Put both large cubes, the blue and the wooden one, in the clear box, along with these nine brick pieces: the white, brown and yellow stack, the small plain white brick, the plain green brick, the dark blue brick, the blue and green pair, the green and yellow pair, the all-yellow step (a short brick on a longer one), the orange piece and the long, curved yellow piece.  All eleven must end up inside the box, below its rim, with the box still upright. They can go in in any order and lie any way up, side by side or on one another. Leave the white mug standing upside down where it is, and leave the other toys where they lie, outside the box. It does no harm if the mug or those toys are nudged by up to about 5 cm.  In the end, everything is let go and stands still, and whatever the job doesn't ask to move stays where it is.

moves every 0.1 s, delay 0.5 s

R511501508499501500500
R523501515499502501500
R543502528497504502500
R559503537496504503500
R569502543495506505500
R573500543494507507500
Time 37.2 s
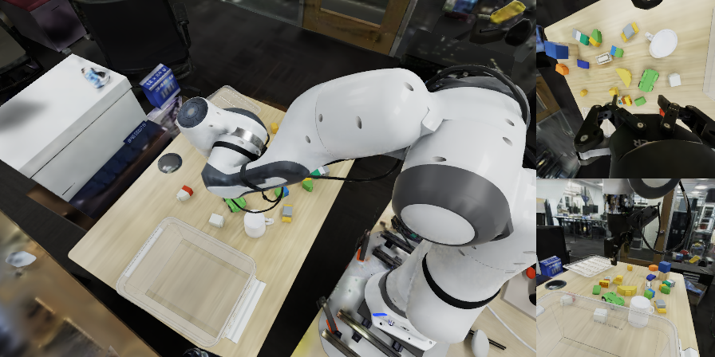C560 R475695368515596522437526427087e557576299

R573499541494507508500
R572499539494508508500
R570500538494508509495
R568502539494508509495
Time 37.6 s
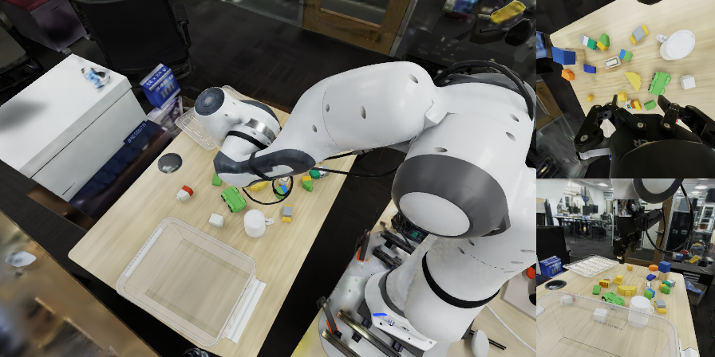C560 R487697377516597519433525430087e559576301

R567504541494508509500
R567506543495508508500
R566510544496507507500
R564514546497506507500
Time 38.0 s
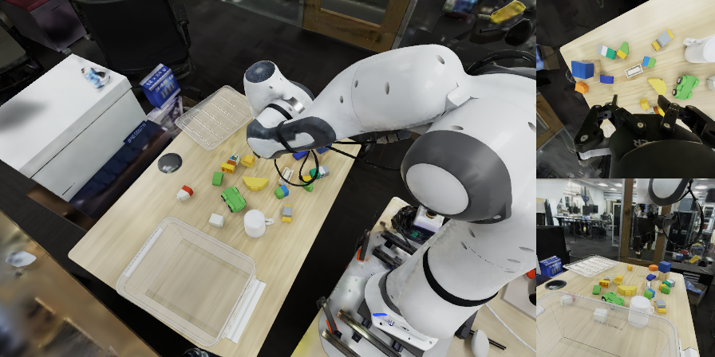C560 R510698392513599511425517436087e565574304

R550519540498504505500
R538522535499503504500
R519518520
R507511508
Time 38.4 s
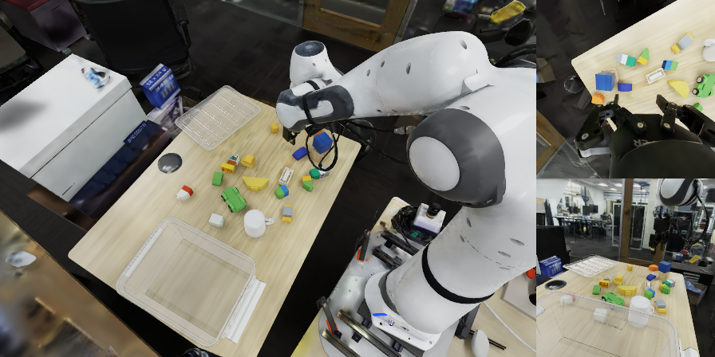C560 R532699404506600503418507443082e570575308

R499504503
R497499502
R497498503
R497498503
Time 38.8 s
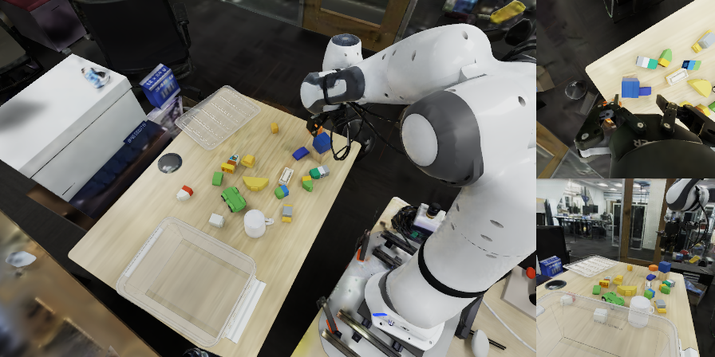C560 R550704413502600499415501448082e571577314

R497498503
R497498503
R497498502
R498499500
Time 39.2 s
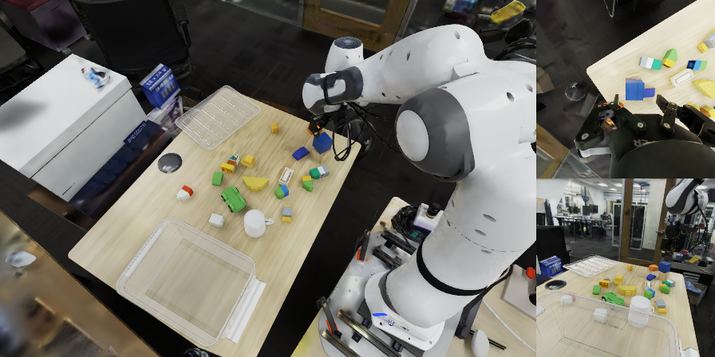C560 R551707414502600499414501448082e571578316

hold
hold
hold
hold
hold
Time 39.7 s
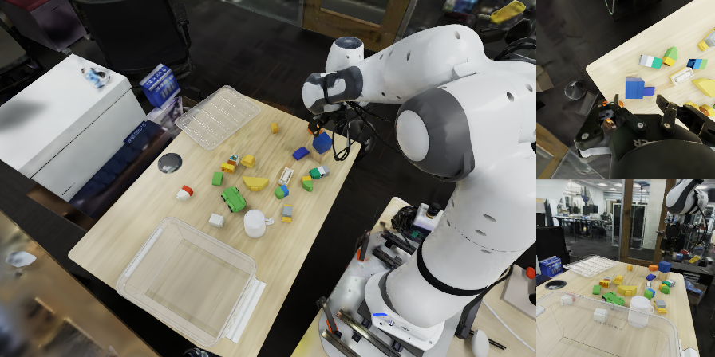C560 R551706415501600500415500448082e571578316

hold
hold
hold
hold
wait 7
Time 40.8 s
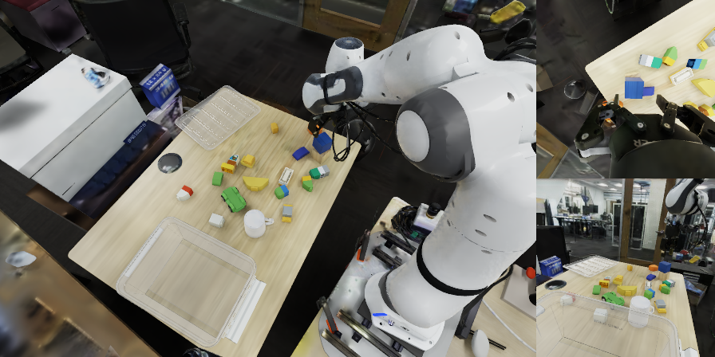C560 R551706415500600500415500447082e571578316

R501515504
R501530508
R501541508
R502548508
R502544507
R503536507
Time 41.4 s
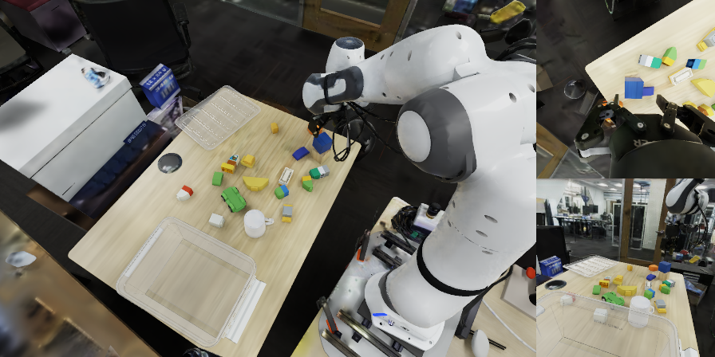C560 R551706415500600500415500448082e571578316

R504523503
R505513499
R504506499
R503504500
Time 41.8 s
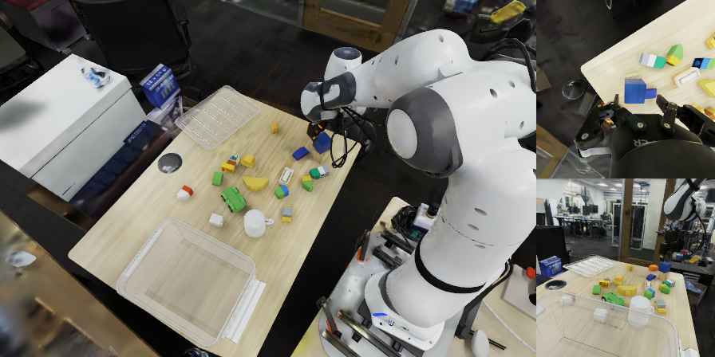C560 R550715415500600501415500448082e568580319

R502503501
R502502502
R502502502
R502502502
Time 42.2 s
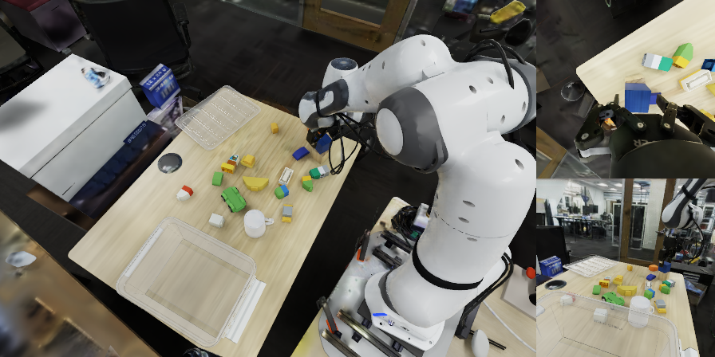C560 R551721414501600500415501448082e567583323

R501502502
R500502501
R499501501
R499501501
hold
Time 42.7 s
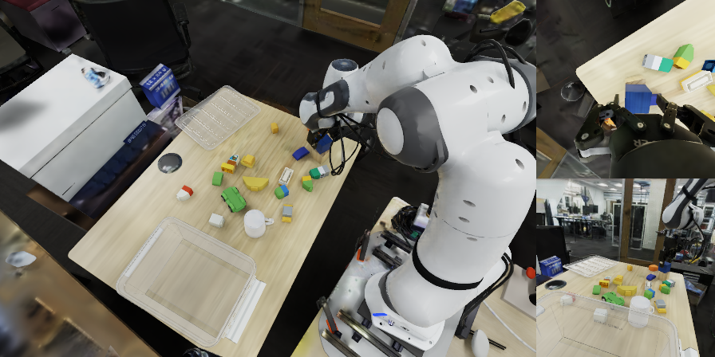C560 R551722414500600500415500448082e567583323

hold
R500501502
R500501502
R500501502
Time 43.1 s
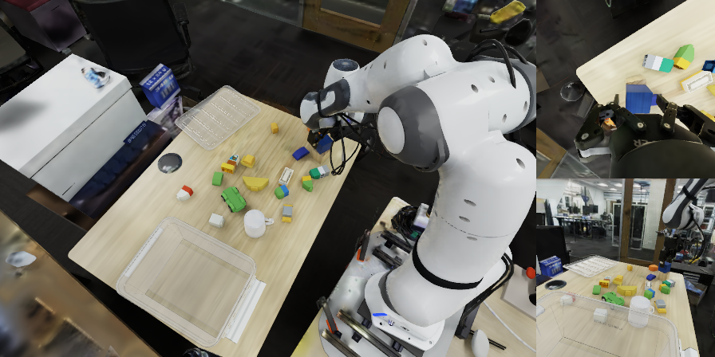C560 R552722414500600500415500447082e567583323

hold
R500501502500500500460
R500501502500500500460
R500500502500500500460
R500500501500500500460
R500500501500500500460
R500500500499500500460
R500500500499500500460
R500500500499500500460
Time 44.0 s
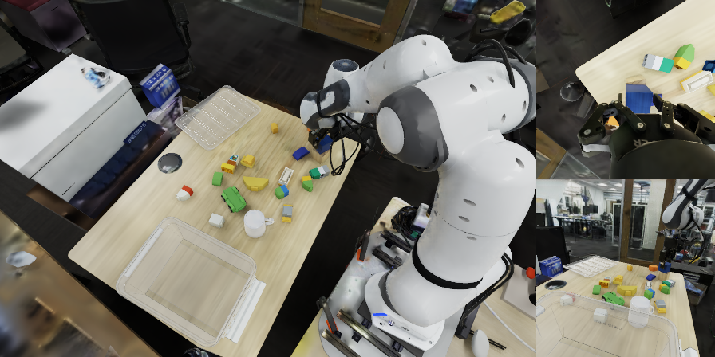C560 R552722414500600500415500448065e567583323

hold
hold
R501500498
R501500498
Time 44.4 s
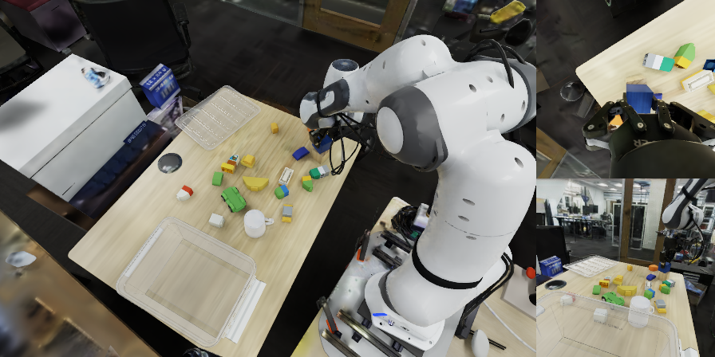C560 R551722414500600500415500448051e567583324

R499486492
R497471487
R485453472499498500490
R473437459499497501490
R461434442498496502490
R455439429498496502490
R453451421497495502490
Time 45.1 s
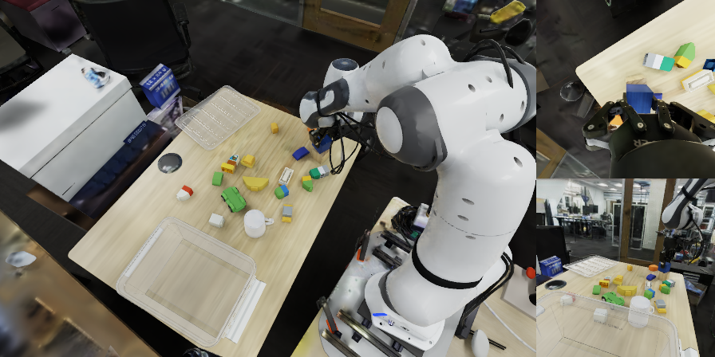C560 R551722414500600499415500448051e567583323

R453460417497495502490
R454469417497495502490
R455473419497494502490
R454477419496494503490
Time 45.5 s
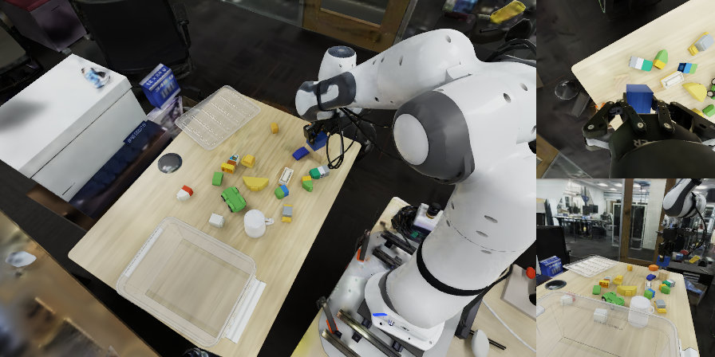C560 R542708407497600496417496444051e570577314

R453479420495494504490
R452481421495494504490
R452483422494494504490
R452485422494494504490
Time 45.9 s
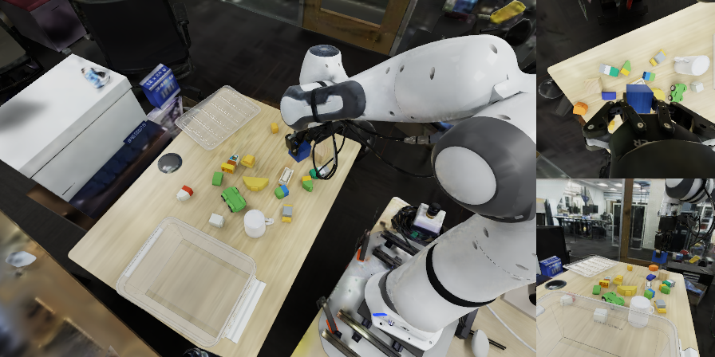C560 R525697386494599491422490438051e574571300

R452486423494494503490
R453487425494494503490
R453488426494494503490
R452489427493494502490
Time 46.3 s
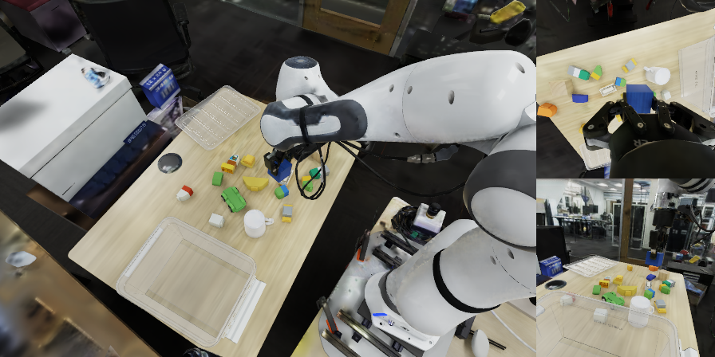C560 R507692364491598485429483431051e577569291

R450489429493494502490
R447493430493495501490
R445498432493495501490
R441507434493495500490
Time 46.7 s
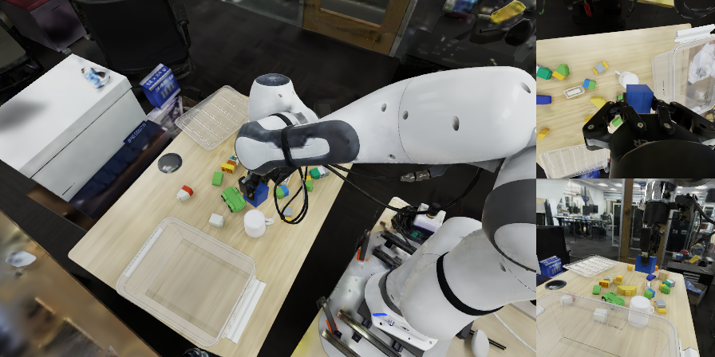C560 R490689342489597476437475426051e576569287

R437514436494495500490
R437532442494496499490
R436547447495497500490
R449566457496498500490
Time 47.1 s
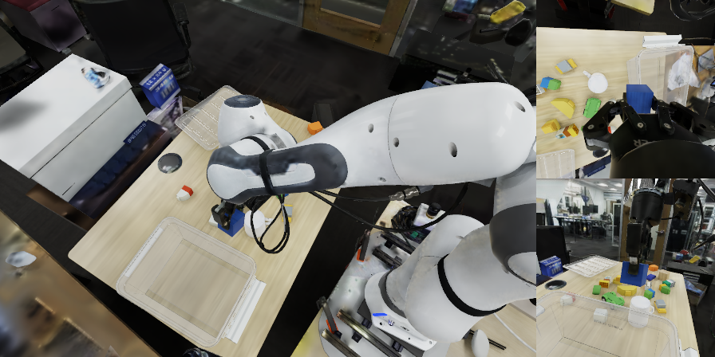C560 R474686320487594468445467423051e573569286

R462579464496498500490
R475582470
R482579474
R486563479
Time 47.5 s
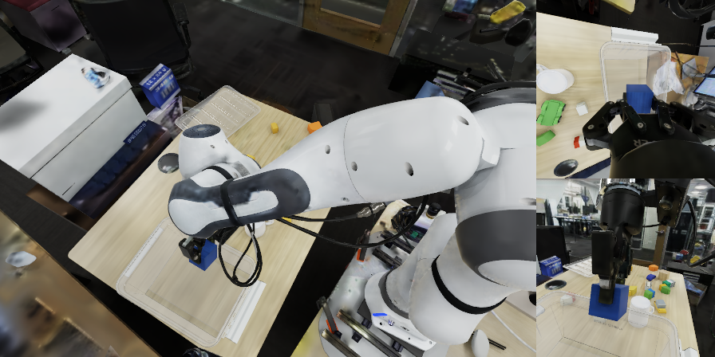C560 R457690299489591460453460421051e562573288

R487547482
R489530487
R490520490
R497510495
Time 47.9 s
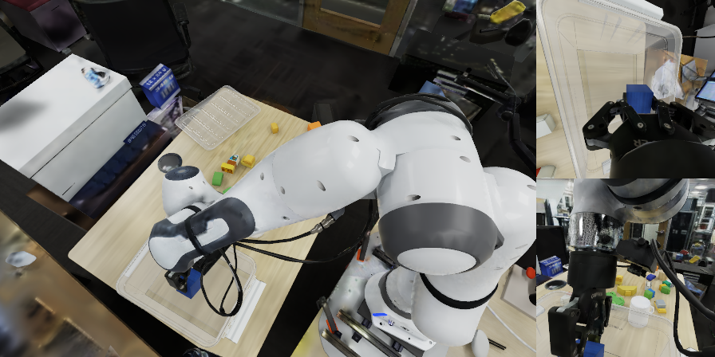C560 R447712287491589455455456422051e545581294

R504504498
R505501499502500501514
R505500500502500501512
R505500500502500501512
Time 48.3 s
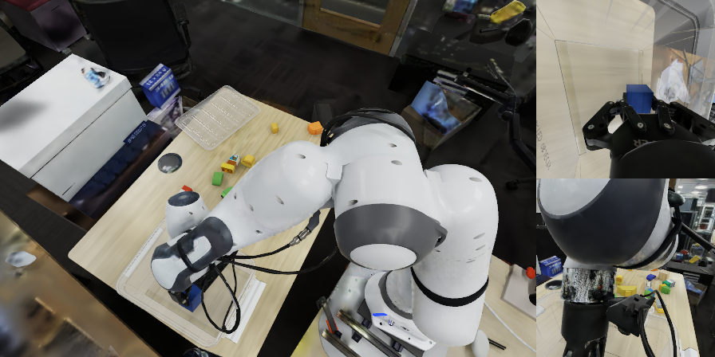C560 R445727281492589454455456423051e535588296

R505500500502501501507
R505500501
R505500501
R505500501
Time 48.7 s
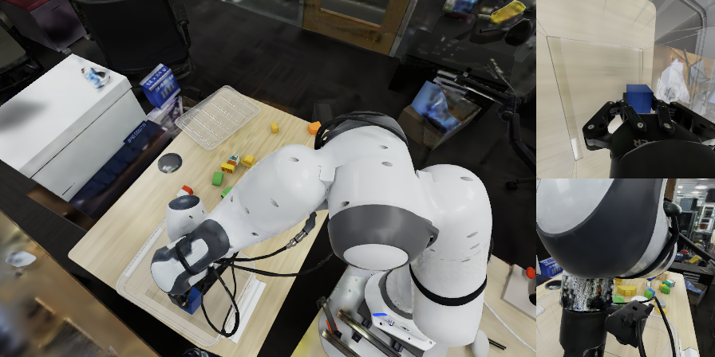C560 R444729280491588454455455423054e534590297

R505499500
R504498500
R503496500
R502496500
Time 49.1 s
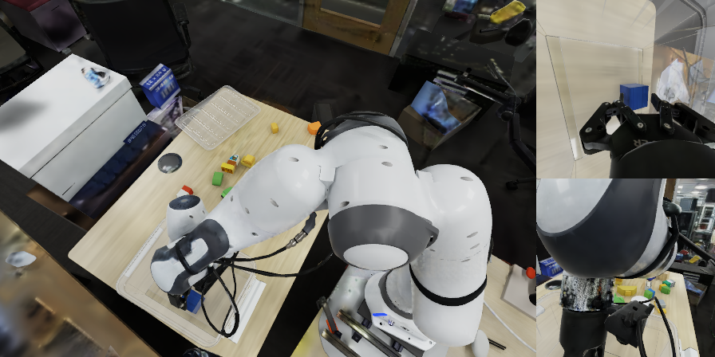C560 R444729280491588454455455423063e534590297

R501497500
hold
hold
hold
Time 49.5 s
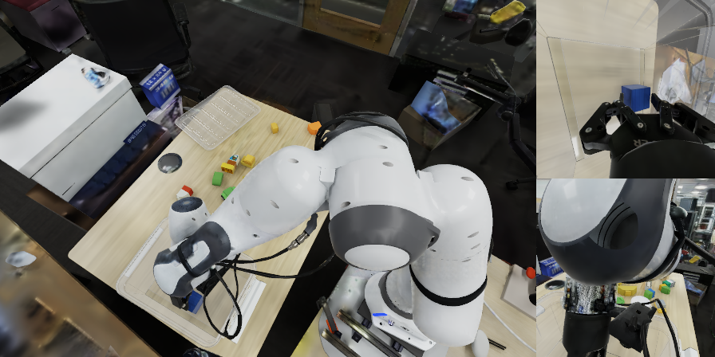C560 R445730280490589455455456422063e534590296

hold
R503488505
R508474511
R511449517501502499500
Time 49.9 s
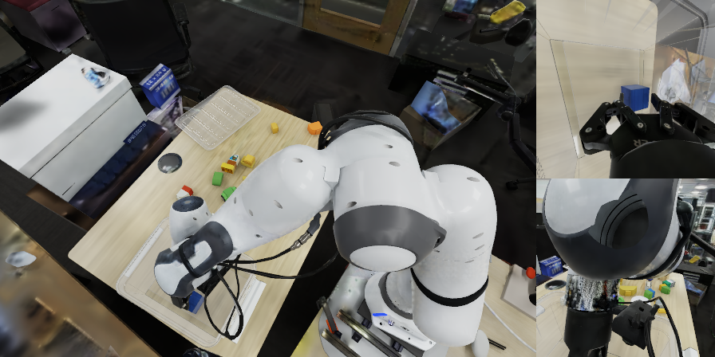C560 R445729280490589455455456422063e535588296

R516427522502503498500
R525415528503506497500
R534411533505509496500
R548423542506511495500
R559437549507513494500
R568457557508515493500
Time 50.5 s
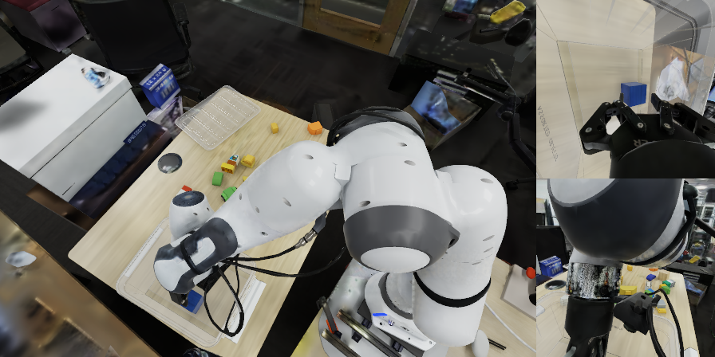C560 R445722283488589456455456422063e540585294

R573471562508517493500
R575485564508518492500
R575492564508518492500
R572500564508519491500
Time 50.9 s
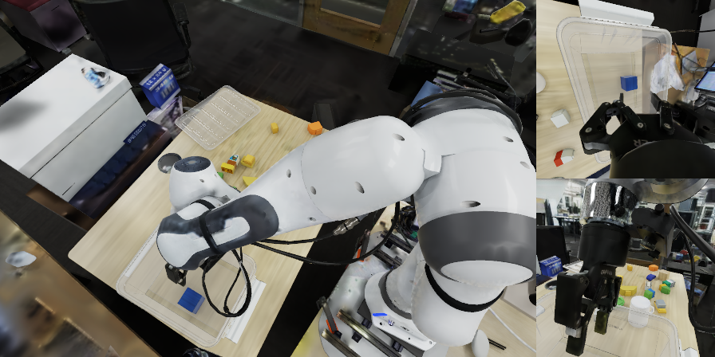C560 R451697293484591461448459425063e557574289

R569504564508519491500
R564510566508520491500
R560514569508520491500
R557520572508521491500
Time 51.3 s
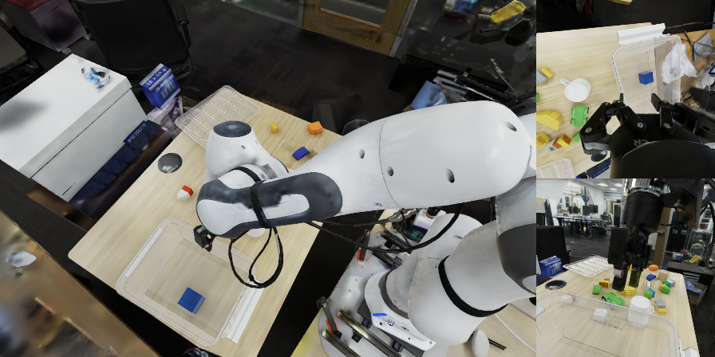C560 R469688312482594472434467433063e574569283

R555524573508520491500
R556529572508520491500
R556534571507519490500
R557540569505518490500
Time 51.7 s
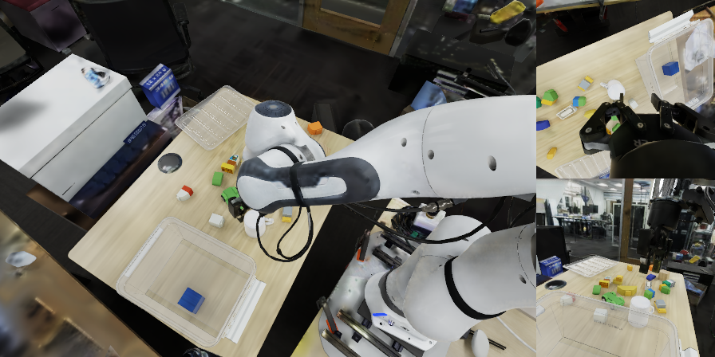C560 R489690331484597482419476446063e583568280

R557544568504517490500
R555549567504515491500
R554552566503514491500
R543551557502511492500
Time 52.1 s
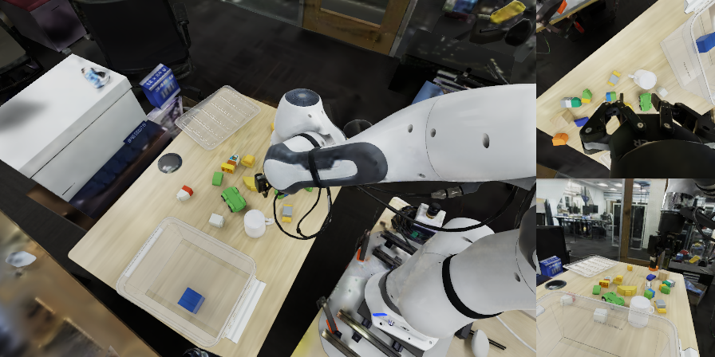C560 R507696351488599492408486462063e583568283

R532548548502508493500
R519535531501504494500
R511522516500502495500
R506511511500500497500
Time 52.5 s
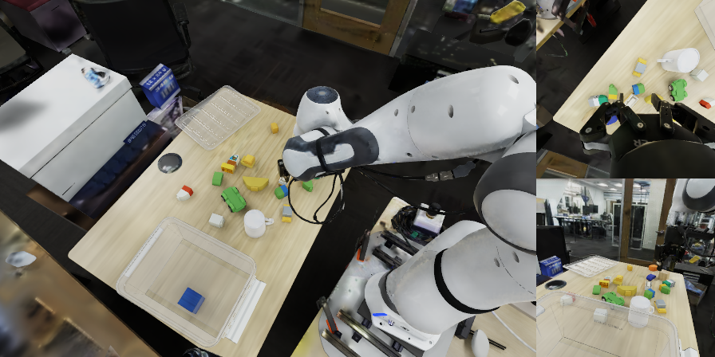C560 R525707369493600498403493479063e578569291

R503504510
R503502511
R503502510
R503502510
